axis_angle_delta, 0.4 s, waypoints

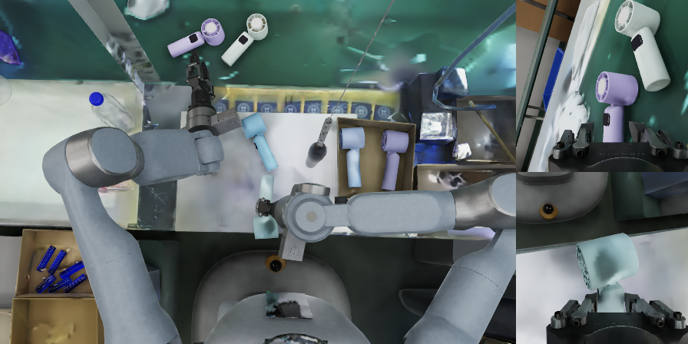R 294 36 91, 13 28 -95, 11 95 29, 32. L 670 214 65, 90 12 -41, -35 -34 -87, 45. Camera 208 42 1285, 14 1 -99, 3 -100 -1

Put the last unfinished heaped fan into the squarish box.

right position: -3.1 -14.0 2.9; rotation: 0.15 0.36 0.92 14.8; gripper: 0.0
left position: 0.0 0.0 0.0; gripper: 4.6
